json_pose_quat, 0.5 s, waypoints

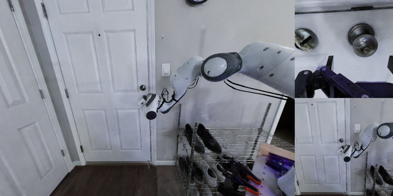R 895 77 194, 91 -41 -1, 2 7 -100, 87. Camera 144 553 473, 79 -55 -27, -58 -81 -4
{"arm": {"position": [0.895, 0.077, 0.194], "rotation": [0.404, -0.366, 0.608, -0.577], "gripper": 0.087}}

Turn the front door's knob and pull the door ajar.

{"arm": {"position": [0.950, 0.043, 0.174], "rotation": [0.460, -0.323, 0.609, -0.560], "gripper": 0.088}}
